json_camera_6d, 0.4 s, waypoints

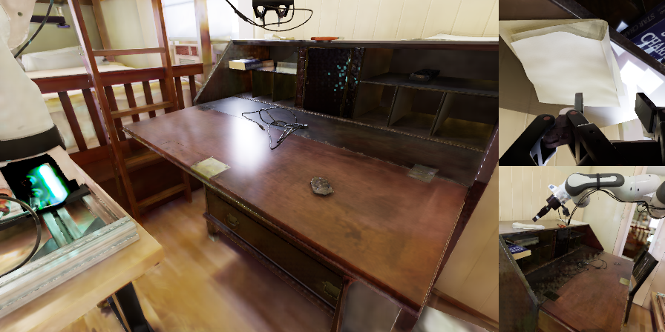R 88 -570 971, 9 34 94, -99 -2 10, 55. Camera 274, -2 -88 -48
{"arm": {"position": [0.088, -0.570, 0.971], "rotation": [-0.055, 0.941, -0.333, -0.994, -0.021, 0.104], "gripper": 0.055}}

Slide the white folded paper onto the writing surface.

{"arm": {"position": [0.087, -0.549, 1.021], "rotation": [-0.032, 0.938, -0.346, -0.998, -0.012, 0.059], "gripper": 0.055}}
